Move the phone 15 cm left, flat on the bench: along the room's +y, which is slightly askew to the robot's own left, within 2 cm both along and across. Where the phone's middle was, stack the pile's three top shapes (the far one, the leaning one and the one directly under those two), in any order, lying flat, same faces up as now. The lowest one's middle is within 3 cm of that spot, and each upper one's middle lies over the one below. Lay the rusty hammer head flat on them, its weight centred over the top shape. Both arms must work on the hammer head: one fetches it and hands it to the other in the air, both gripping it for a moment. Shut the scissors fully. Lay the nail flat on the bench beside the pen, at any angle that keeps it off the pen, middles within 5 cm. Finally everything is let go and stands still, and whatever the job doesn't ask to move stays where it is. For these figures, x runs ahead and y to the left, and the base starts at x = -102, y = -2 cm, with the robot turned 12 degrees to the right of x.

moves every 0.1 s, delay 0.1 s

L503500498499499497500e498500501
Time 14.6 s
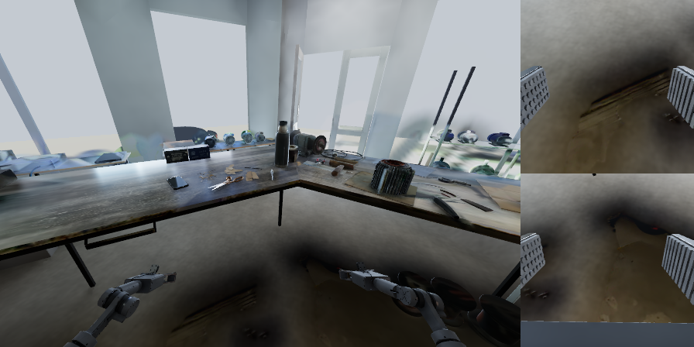C523 R604688392498567575600502502082e609635256 L392691392501569573600501498082e387634259 E500524

R501501498 L509503492495495490500e495499503
R501501498 L520504485490492483500e489498507
L531502477485491478500e485496510
L539500469482491476500e483495511
L543497463480493478500e482495510
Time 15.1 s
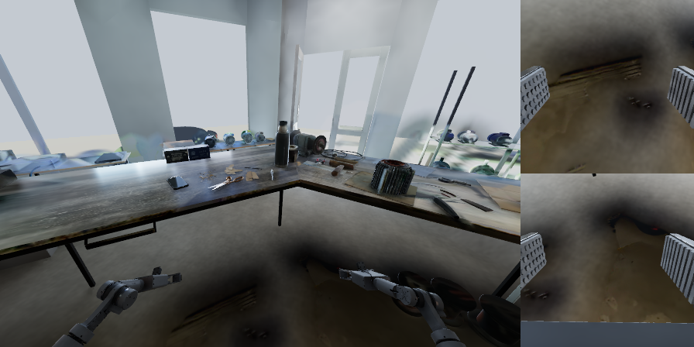C523 R604688392498567575600502502081e609635256 L404692383515579560596473512082e383633261 E500524

L540497459480495482500e484495510
L532495465484497487500e487496507
L518497476490498492500e492497504
L505498491496499497500e497499501
hold
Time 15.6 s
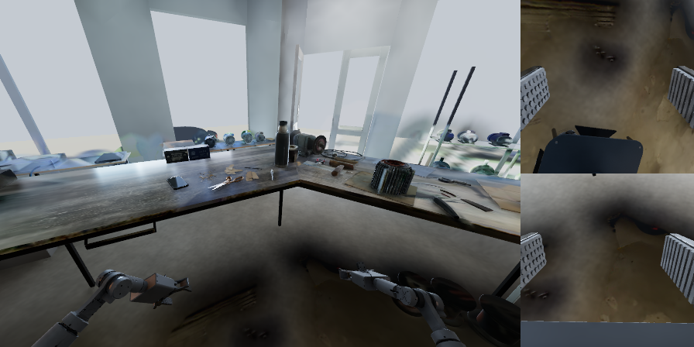C523 R604688392498567575600502502081e609635256 L421690367533586538585455527082e376631265 E500524

hold
hold
L498501500
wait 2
L503497503501501500500e500499503
L514488510502506500500e498497513
L528475517505513501500e495494528
L539462524508520501500e491489540
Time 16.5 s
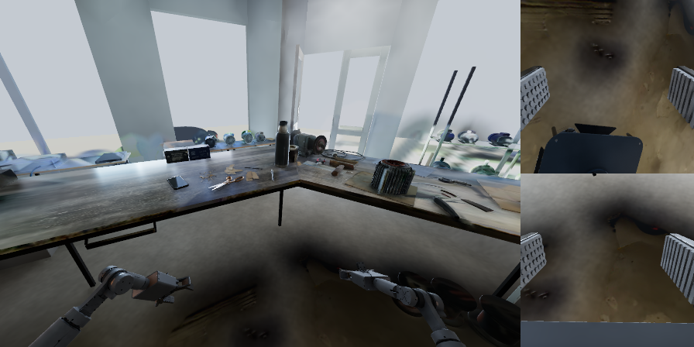C523 R604688392498567575600502502081e609635256 L425687368535586537586455522082e375630270 E500524

L547452525509525502500e490482551
L551444524511529504500e489475561
L551440519512533507500e489466567
L546439512512535509500e490456570
L537440506512536512500e490446570
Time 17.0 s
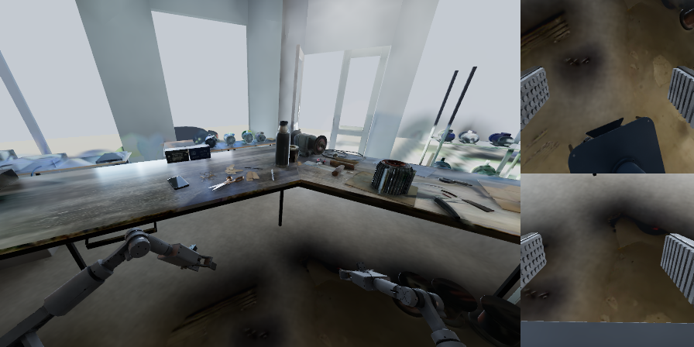C523 R605688391498567574600502502081e609635256 L450661378548583529586462467082e370617298 E500524

L524444501511536515500e491436567
L510447498510535517500e491428560
L494451496509532518500e491421551
L480453496508529519500e490417540
L469454497506525520500e491415530
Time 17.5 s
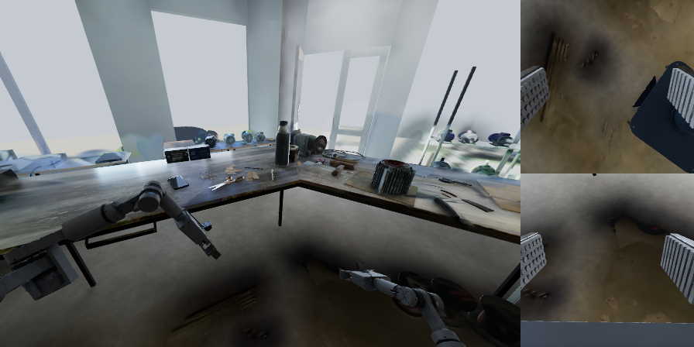C523 R605688391498567574600502502081e609635256 L457634374537592515553492416082e366582328 E500524

L462453496503521519500e492417520
L455453495502518517500e490421509
L454454493500514515500e488426500
L455456490498510513500e488434493
L459459488498508510500e488443488
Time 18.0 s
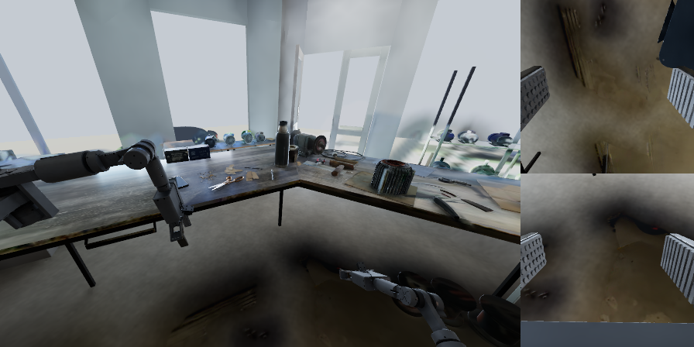C523 R605688391498567574600502502081e609635256 L435612369511599508520506402082e360542335 E500524

L465463487497507507500e487452485
L471468487497505505500e489462485
L478474488498503503500e490472486
L485482490498502501500e492480489
L492490495e495489493
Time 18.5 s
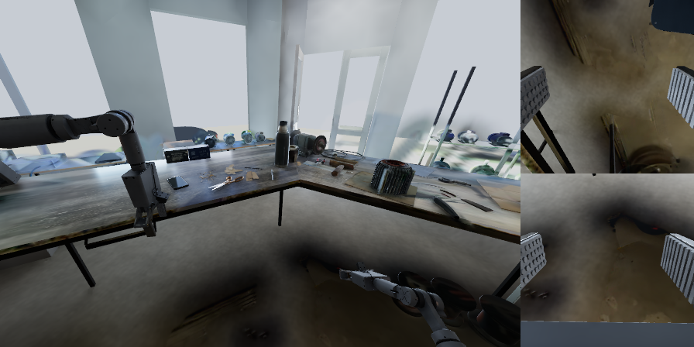C523 R605688391498567574600502502081e609635256 L419597362501600502509501400082e355522329 E500524

L497496499e499496498
hold
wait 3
R495500502500500501500e499500503
R481497508499499504500e498500511
R462493516498497507500e497499522
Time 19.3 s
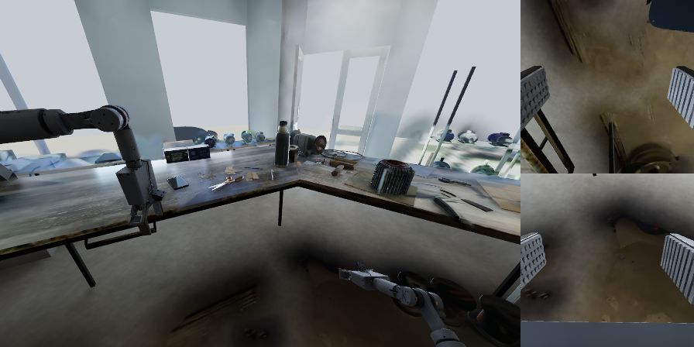C523 R603688392497567574600503502081e609635258 L418595361501600501509501400082e354519327 E500524

R445487523497495510500e496497533
R430481526496494512500e494494542
R418475527495493513500e491490550
R410469524493492512500e489485557
R407462520491492511500e486479563
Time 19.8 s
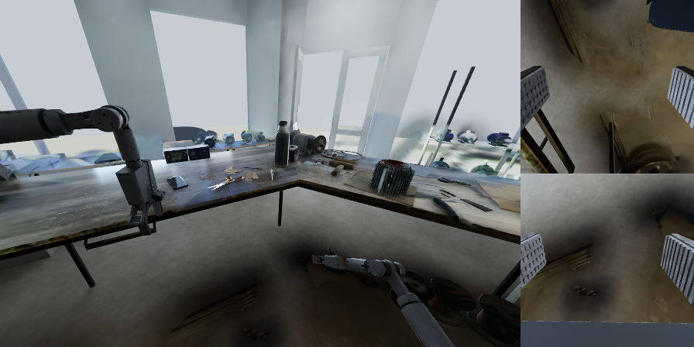C523 R568680403476570567597524510081e606631278 L418595361501600501509501400082e353519327 E500524

R409455515490492508500e484472566
R415451510490492505500e482464567
R425448505490493502500e481457566
R439447500490496498500e480449563
R453444499491499494500e479442559
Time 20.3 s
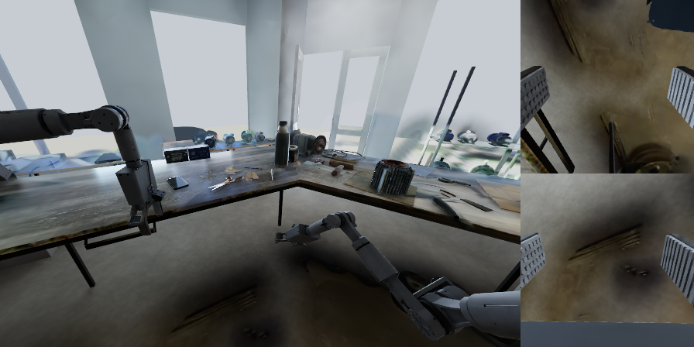C523 R525657407461579547592537514081e598614311 L418595361501600501509501400082e353519327 E500524

R468442499493501491500e478436554
R483440501495504489500e479432547
R496438503497508488500e480429539
R506435505499511487500e480428531
R514434506501513487500e482429523
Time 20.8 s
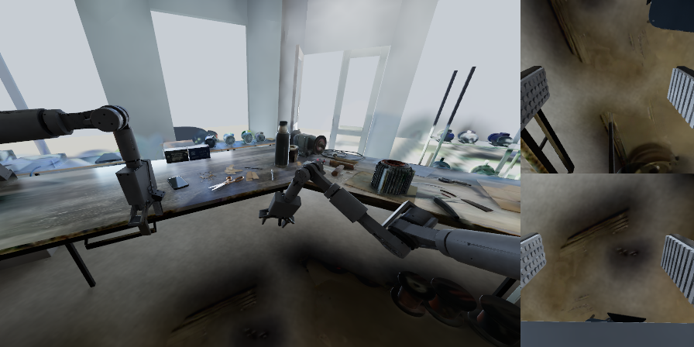C523 R515628406480590538598521500081e588580335 L418595361501600501509501400082e353519327 E500524

R519434505504515488500e485432516
R522435504505515489500e488437510
R523439504505515491500e490443505
R522446502505514494500e492452501
R519454500505511495500e495462499
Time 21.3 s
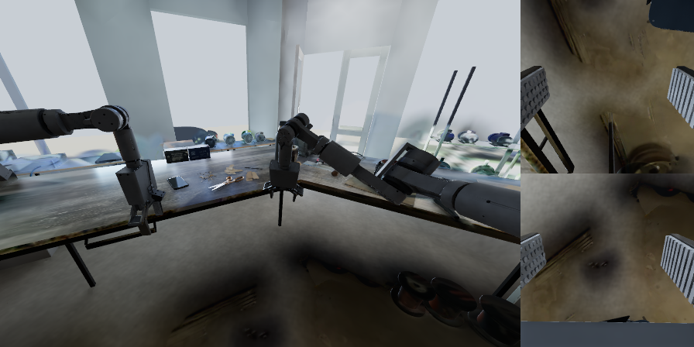C523 R526597407509589544596503474081e580549342 L418595361501600501509501400082e353519327 E500524

R514466500504508496500e496472498
R507480500503505498500e497483499
R503492500e499494499
hold
hold
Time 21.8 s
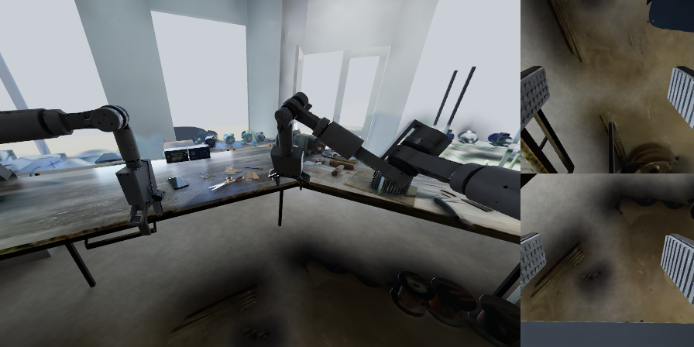C523 R531585407518586547593500463081e579538342 L418595361501600501509501400082e354519328 E500524

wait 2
B505499498
B510497496
B514496495
B517494496
B517494495
B517494495
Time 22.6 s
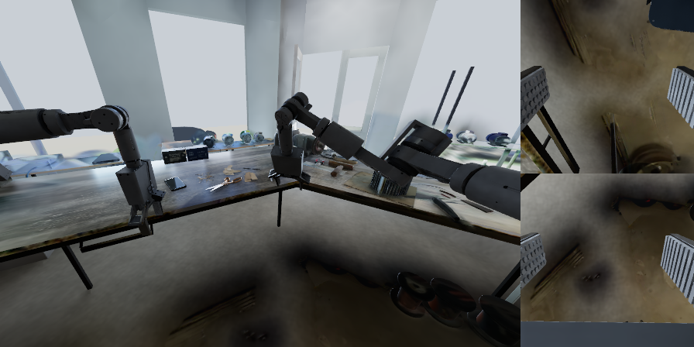C524 R529585407517586547594500466081e578538343 L416595358501600501512501401082e353519322 E500524

B517494495
B517494495
B517494495
B517494495
B518494495
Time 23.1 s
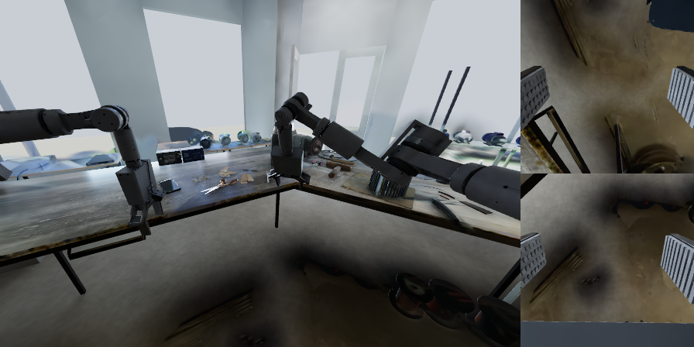C524 R533589410518586547593500464081e582541345 L420598364501600501510501400082e356523329 E500524

B518494495
B518494495
B517494495
B517494496
B517494495
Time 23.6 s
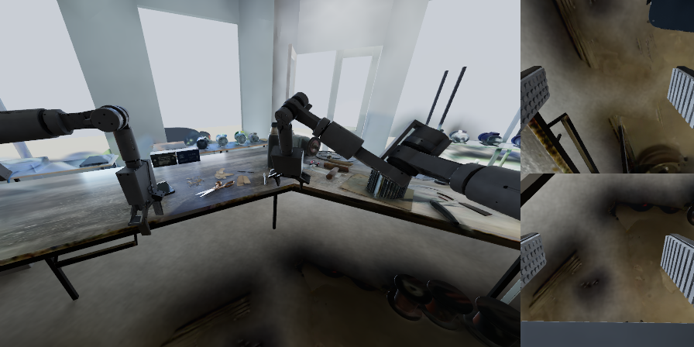C524 R530587405518586547593500465081e579540341 L417597359501600501510501401082e353521324 E500524

B517494495
B517494495
B517494495
B517494495
B517494495
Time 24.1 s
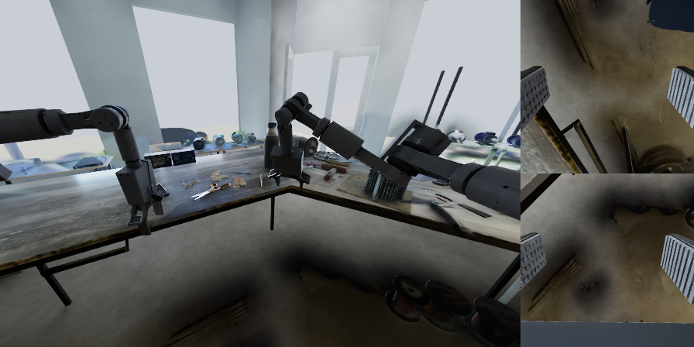C524 R530585408517586547594500465081e579538344 L418595361501600501511501401082e354519325 E500524

B518494496
B518494496
B518494495
B517494495
B517494495
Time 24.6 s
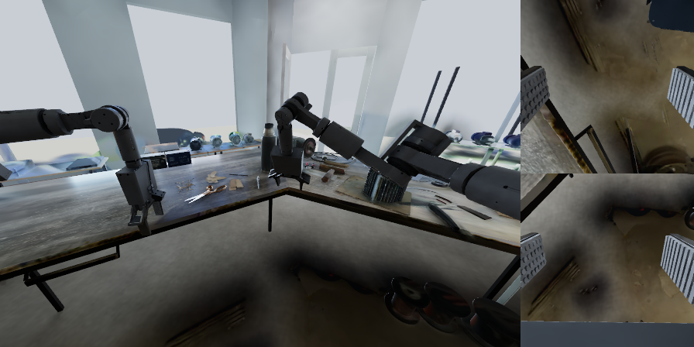C524 R530583411518586547594500465081e579536347 L417593364501600501511501401082e353517329 E500524

B517494495
B517494495
B517494495
B517494495
B517494496
